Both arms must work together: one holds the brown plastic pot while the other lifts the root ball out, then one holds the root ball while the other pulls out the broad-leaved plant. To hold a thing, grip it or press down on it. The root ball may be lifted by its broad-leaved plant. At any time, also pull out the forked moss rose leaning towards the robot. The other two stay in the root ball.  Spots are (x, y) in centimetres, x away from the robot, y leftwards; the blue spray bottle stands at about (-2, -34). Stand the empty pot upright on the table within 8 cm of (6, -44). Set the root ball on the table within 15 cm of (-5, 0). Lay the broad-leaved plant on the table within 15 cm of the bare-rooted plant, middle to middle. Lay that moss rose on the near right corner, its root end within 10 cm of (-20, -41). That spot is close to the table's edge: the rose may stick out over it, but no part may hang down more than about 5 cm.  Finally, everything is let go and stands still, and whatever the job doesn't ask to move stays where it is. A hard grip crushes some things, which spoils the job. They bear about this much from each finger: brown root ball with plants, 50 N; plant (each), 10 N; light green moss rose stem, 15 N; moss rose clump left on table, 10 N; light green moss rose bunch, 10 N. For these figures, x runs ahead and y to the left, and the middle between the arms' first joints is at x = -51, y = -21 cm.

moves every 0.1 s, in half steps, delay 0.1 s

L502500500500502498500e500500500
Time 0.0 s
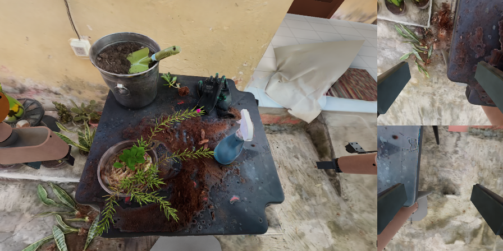C557 R627612290497596529599499514078e647612232 L418623285499600503599500515078e419604223

L509498505500508496500e506498503
L514498504501514492500e509498505
L520498502500520486500e513500506
L528498503500524482500e517498508
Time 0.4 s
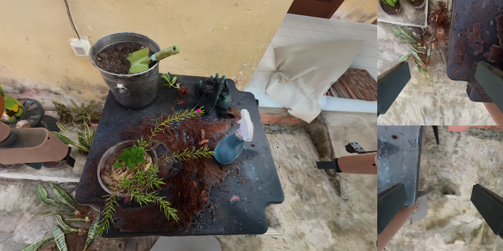C557 R627612290497596529599499514078e647612232 L419623284504600501600496508078e420604223

L534498504503530476500e519498508
L538496505505534472500e523498509
L542494503506538470500e525498511
L546490504510542467500e527496511
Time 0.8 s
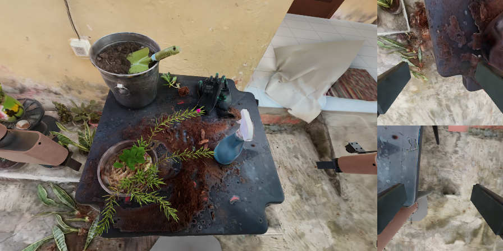C557 R627612290497596529599499514078e647612232 L425624284521598500597479484078e424604224

L550486504515544463500e531498510
L552482504519544460500e533496510
L554478505523544459500e533496510
L554474505529542459500e533496510
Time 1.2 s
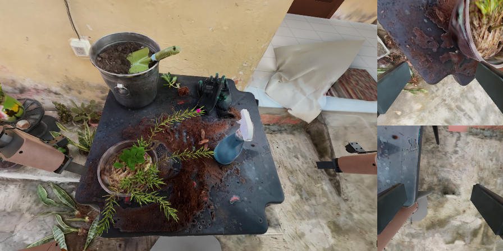C557 R627612290497596529599499514078e647612232 L435621283546589498577459451078e429603225

L554470505533540460500e535496508
L552466504537538460500e533494510
L548464506539536460500e533494510
L544462505541532461500e531492510
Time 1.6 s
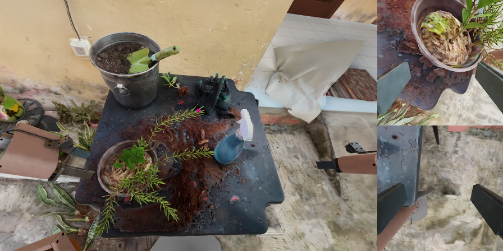C557 R627612290497596529599499514078e647612232 L445615283570572501544458421078e435603227

L542462505541528463500e531492510
L538462505540524467500e529492508
L532464504540520471500e527492507
L526466503537516474500e525494507
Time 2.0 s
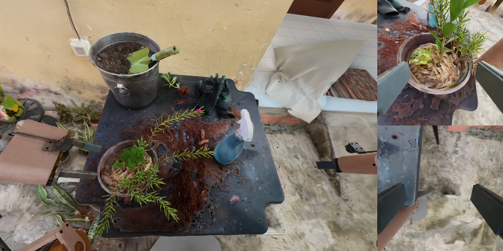C557 R627612290497596529599499514078e647612232 L452608283586551503517476404078e441602228

L522470505533512478500e521494507
L518474504526508481500e517494506
L514480504518506486500e514496504
L509486505511504493500e507496505
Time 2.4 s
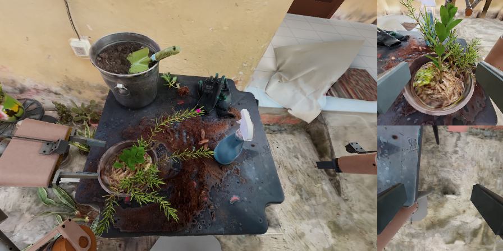C557 R627612290497596529599499514078e647612232 L456603283593537505507495400078e445601229

L505494505506502497500e506498503
L503496504
L503496504
L505496505
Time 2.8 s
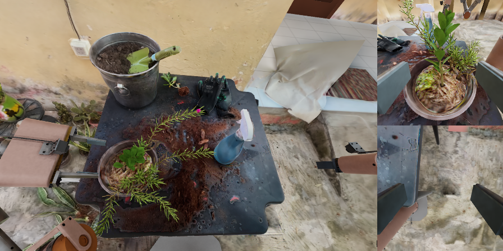C557 R627612290497596529599499514078e647612232 L456603283594535505506499400078e445601229

L506496503
L502498502
hold
hold
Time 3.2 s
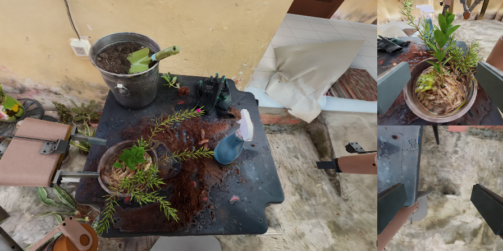C557 R627612290497596529599499514078e647612232 L457602283594534505505499400078e446601229

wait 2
R494502501e498502498
R479512507501498504500e491506491
R456522513503494510500e482512480
R430534516502492514500e473516471
R406542515502490518500e464520463
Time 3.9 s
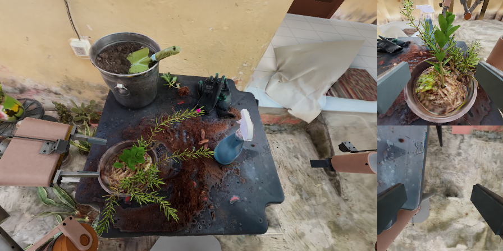C557 R621615292492595530599503516078e645613230 L457602284594534505505499400078e445601229

R382550512503490525500e457522452
R358554507502490532500e453524442
R341554497500492536500e447522435
R327548485499494540500e444520431
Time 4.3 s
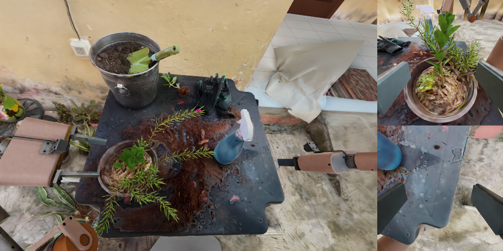C557 R596624295472591532595522522078e636617220 L457602284594534505505499400078e445601229

R316540475496496546500e441516424
R311530465494500550500e439512420
R312518457490506549500e440506418
R315508449488508551500e440500418
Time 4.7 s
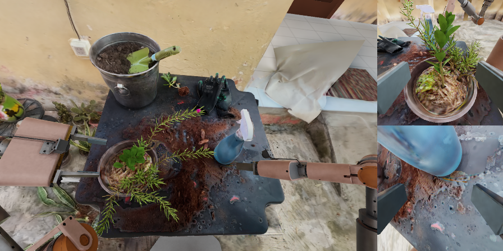C557 R559631291444577530583552521078e625620205 L457602284594534505505499400078e445601229

R325496446486510551500e441496418
R341486446484514548500e443490421
R357476450482516546500e446486427
R377474455481516542500e452484434
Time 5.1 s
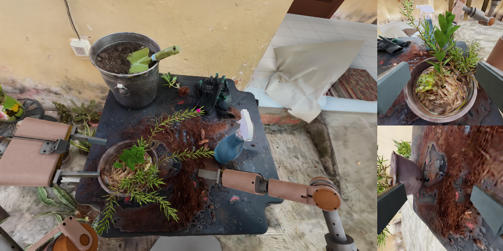C557 R525629282423556531561579508078e613619190 L457602284594534505505499400078e445601229

R396472461481514538500e457482442
R415474467484514532500e464484451
R435478474485512524500e471484460
R454484480490510517500e477488471
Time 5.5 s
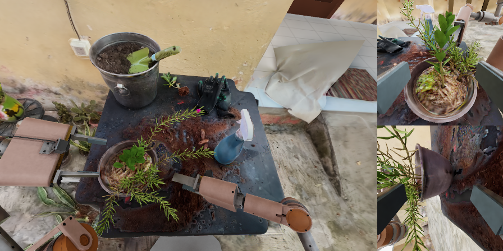C557 R505624275414539534539592492078e605616179 L457602284594534505505499400078e445601229

R473490491495506511500e488492482
R489496495e495498493
hold
hold
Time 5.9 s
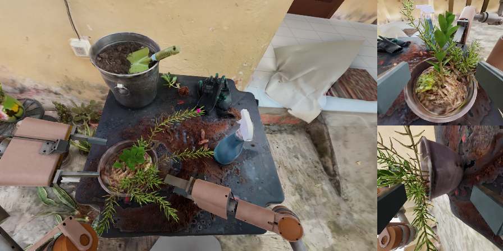C557 R500622273413534535532594487078e603615175 L457602284594534505505499400078e445601229

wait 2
L505504505500498502500e497506492
L519516512501498504500e485522472
L538528519e470538450
L559544511e460548431
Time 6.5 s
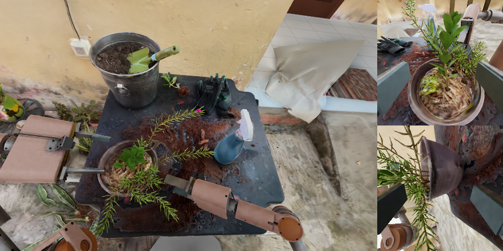C557 R500622273413534535532594487078e603615175 L460603286593535507507501400078e444603226

L573548499e459548422
L574542487496504498500e466540429
L555530482e478524453
L524516489e491510477
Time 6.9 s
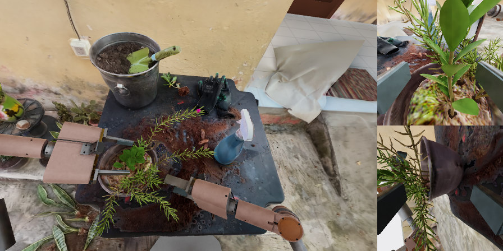C557 R500622273413534535532594487078e603615175 L473611287594534506506500400078e437611214

L504504497
hold
hold
hold
R490500503500500500460
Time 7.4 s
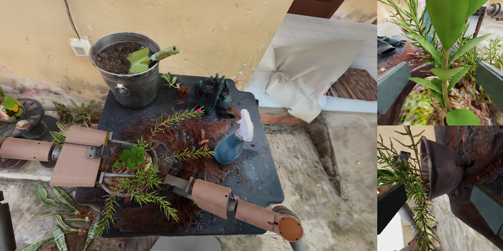C557 R500622273413534535532594487078e603615176 L475612286594534505505500400078e435612211

R477500507500500500460 L500500498
R473498509500500500460e513512538 Le473504489
R473496509500500500475e524518547 Le465504486
R477500507502498498489
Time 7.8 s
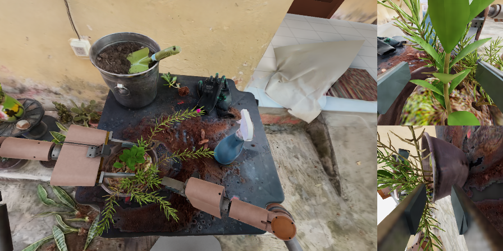C557 R496621274413534536531594486026e602615179 L475612286594534505505500400078e434612211

R477500505
R479498506e517510538
R481498506e529514546 Le465502488
R485502506 Le463502485
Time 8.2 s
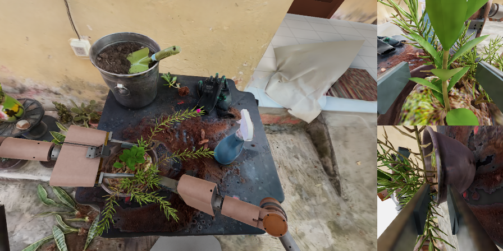C557 R491621275413534535531594485019e605617185 L475612286594534505505500400078e432612210

R490500503
R492502503e524508535 L500500498500500500460
R492504503e533510544 L502498500500500500460
R491508505 L500500500500500500460
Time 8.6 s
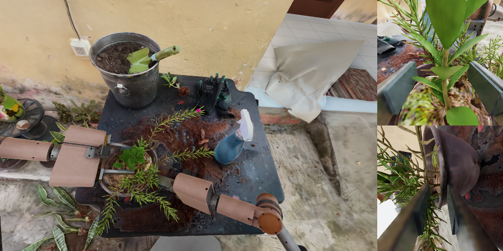C557 R489621276413534535531594486019e608618191 L474612286594535505505500400051e428613208

R492506503 L500500500500500500470e475500491
R492504503e518504532 L500500500500500500484e475500491
R494504503e524504537 L500500500500500500494
R496506501
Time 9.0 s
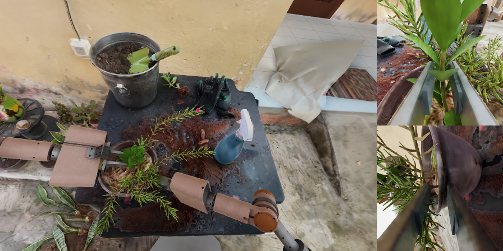C557 R487622277413534535531594486019e611619197 L475612286594535505505500400016e425613208

R498508500
R498508500e517502524
R500506502e523502529
R500506500 Le485500494
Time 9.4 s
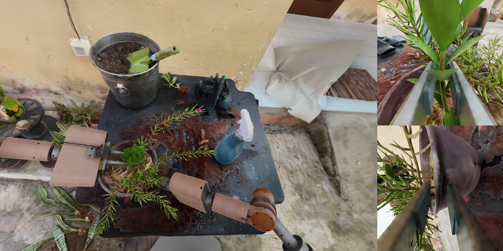C557 R487624277413534535531594486019e614620200 L475612286594535505505500400015e425613208

R500506500 Le485500494
R500504500
R500506500e515500522
R498506500e519500528
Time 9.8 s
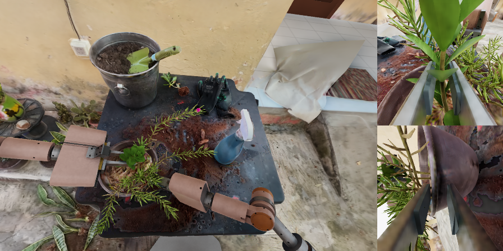C557 R487625277413534535531594486019e616620203 L475612286594535505505500400015e423612207

R500506502
R500506500
R500506500
R500506500
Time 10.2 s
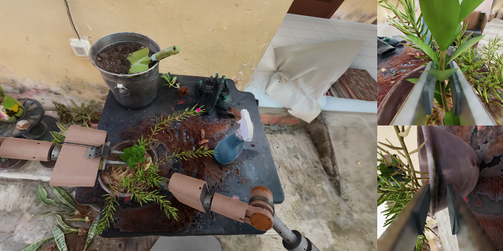C557 R486625277413533535531594486019e618620206 L475612286594534505505500400015e423612207

R500506500e512500520
R500504500e512500520
R500504500
hold
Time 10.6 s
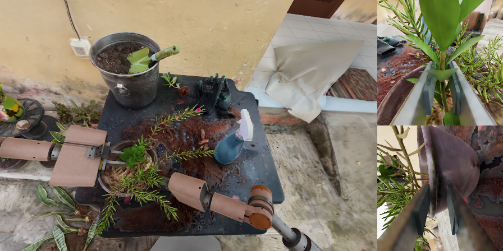C557 R486625277413533535530594487019e619620208 L475612286594534505505500400015e423612207

hold
R500504500e500500500
R500506500e500500500
R500506500e500500500
R500504500e500500500
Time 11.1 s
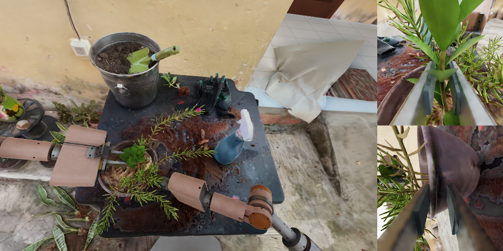C557 R486625278412533536530594487019e619620208 L475612286594534505505500400015e423612207

hold
R500504500
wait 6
L498498500
L498494500
L498490500
L498488500
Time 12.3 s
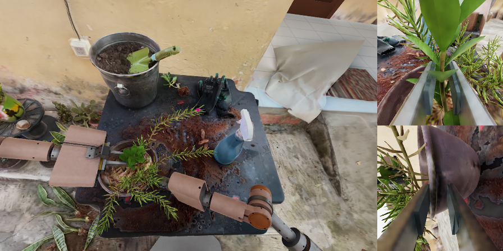C557 R486625278412533536530595487019e619620208 L475612286594535505505499400015e423612207

L496484500
L496482500
L496476501
L496470501
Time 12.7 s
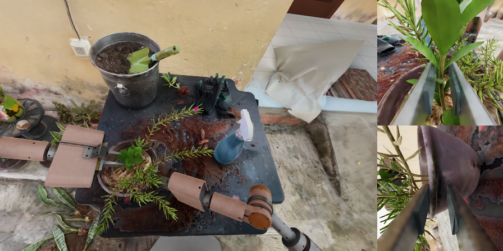C557 R486625278412533536530595487019e619620208 L474610285593536504505498400015e422612207

L494460501
L494454501
L494442503
L492432503
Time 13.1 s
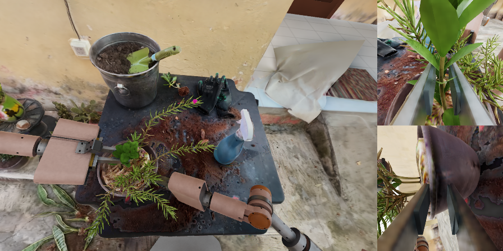C557 R486625278412533536530595487019e619620208 L472603285593536504505498400015e420610210

L490420503
L490414503
L481412504
L473416505
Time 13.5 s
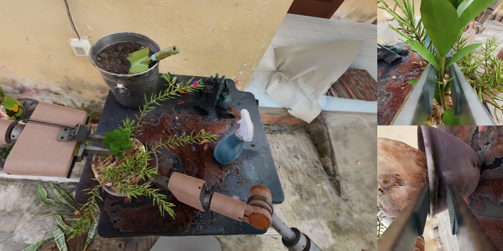C557 R486625278412533536530595487019e619620208 L470588286593536504505498400015e417606217

L453418508
L436420512
R502504500 L432422512
L434424512
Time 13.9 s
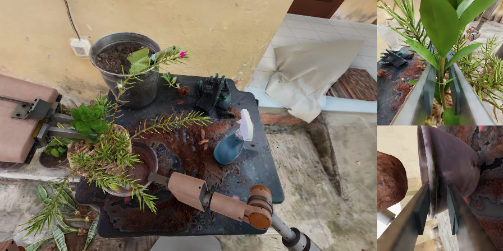C557 R486625278412533536530595487019e619620208 L460572287593535504505498400015e411599225

L461452507
L488482503
hold
hold
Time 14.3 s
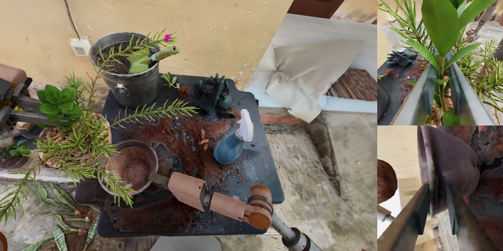C557 R486625278412533536530595487019e619620208 L453565288593536505505499400015e405593229

L500496500
L500496500
hold
hold
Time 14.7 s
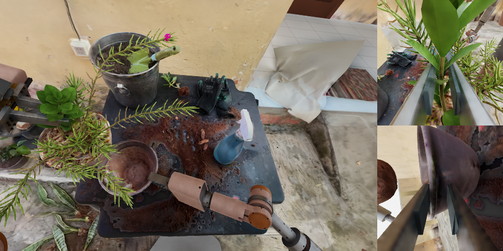C557 R486625278412533536530595487019e619620208 L454564288593535504505499400015e405593228

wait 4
R502494498500500498517
R504484497500500498517
R497486494485498494505
R491494491471498488500
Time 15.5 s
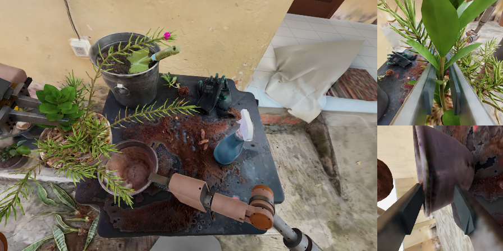C557 R487627277413537534534593484036e618620209 L454564288593535505505499400015e405593229

R487496490465498486500e462486548
R487494490465496486500e468482565
R487494494470494484500
R487496492467496486500
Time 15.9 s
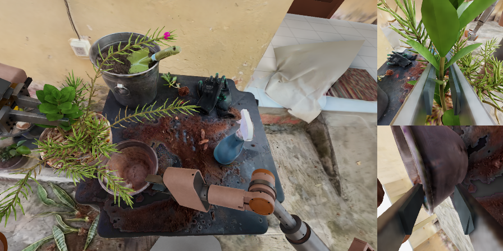C557 R485627274418553521543582463036e612617217 L454564288593535505505499400015e405593229

R490494497481498492500e488482551
R493496495483498492500e497480558
R493500493479498489500
R493500495479498491500
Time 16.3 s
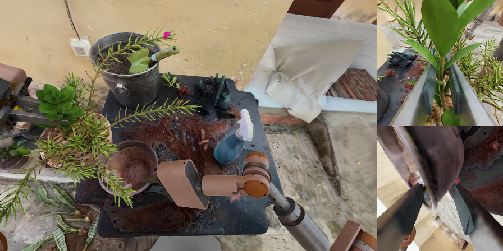C557 R483626273422562510550571450036e607613227 L454564288593535505505499400015e405593229

R491496493479498493500e488476551
R491498495479498491500e495472558
R492498497485496490500
R494500497487498492500
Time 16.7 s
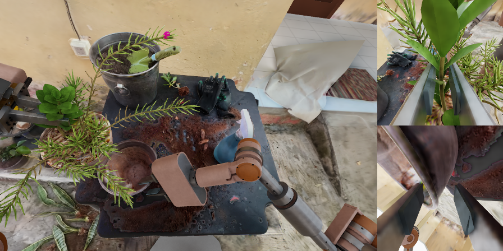C557 R482626271426567499555559441036e604608235 L454564288593535505505499400015e405593229

R495498495485498494500
R495498495484498496500e501478540
R494496497488500497500e507476545
R496500498491498495500
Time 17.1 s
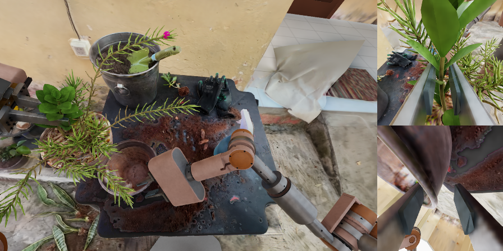C557 R481626270429570490558550436036e601604241 L454564288593535505505499400015e405593229

R496500498489498495500
R494498497489500495500
R494498497490500497495e500478530
R495498495490498497495e504476537
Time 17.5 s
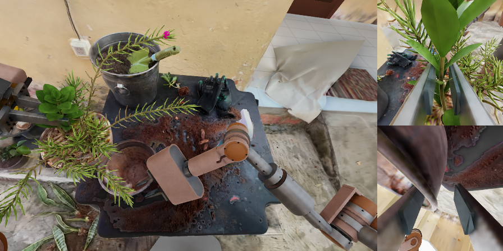C557 R480627269432571484560543432035e600601245 L454564288593535505505499400015e405593229

R496500498491498495490
R496502500489500495490
R496500498489500495495
R495498495489498495500e493478523
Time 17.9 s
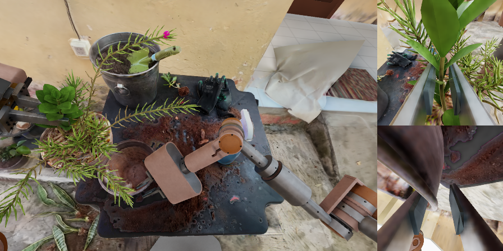C557 R480627269435573479562535430024e599597250 L454564288593535505505499400015e405593229

R496498498492498497500e501478526
R500500500496500498495
R500500502500500500495
R498498500500500500490
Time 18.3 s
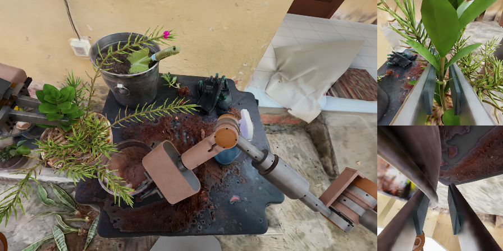C557 R479627268436573474563530429021e598594253 L454564288593535505505499400015e405593229

R498498500500500500490
R498500500500500500493
R500500500500500500494
R500500500500500500495
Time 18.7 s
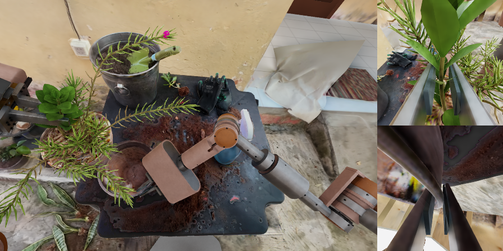C557 R479627268437573474563530429008e598594253 L454564288593535505505499400015e405593229

R500500500500500500495
R500500500500500502495
hold
R500500500500500500505
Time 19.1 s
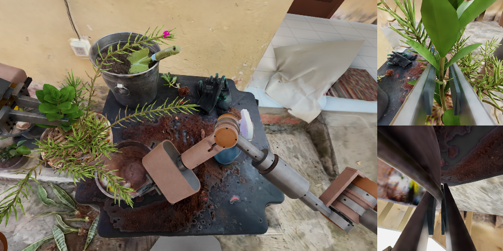C557 R479627268436573474563530429005e598594253 L454564288593535505505499400015e405593229

hold
hold
hold
hold
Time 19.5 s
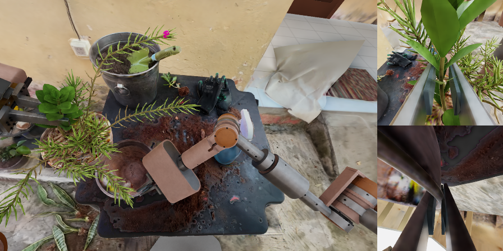C557 R479627268436573474563530429005e599594254 L454564288593535505505499400015e405593229

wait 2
R506496499e504500500
R526484501496500500500e517504506
R552470500494500497500e537506511
R583458500492500497500e557508515
R611448497491500495500e574510517
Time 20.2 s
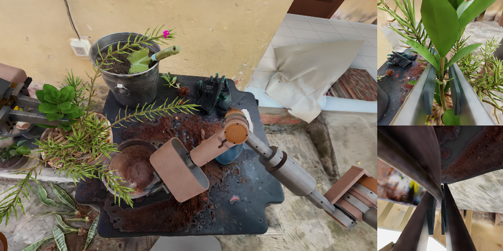C557 R487622268437573472564527428005e604595255 L454564288593535505505499400015e405593229

R638446495493500493500e589510517
R659446487497498490500e599508514
R680450480500498484500e607504511
R695458473502498480500e614500508
